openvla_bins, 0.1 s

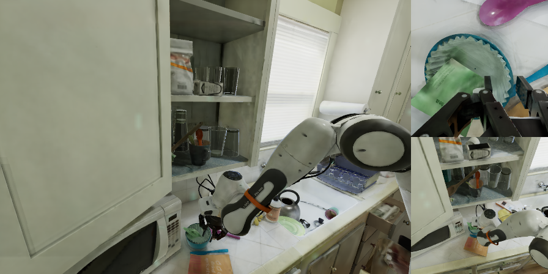R 11 442 755, -26 88 39, 81 42 -40, 32. Camera 688, 5 -96 -27

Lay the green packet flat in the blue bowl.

129 123 123 134 120 119 95
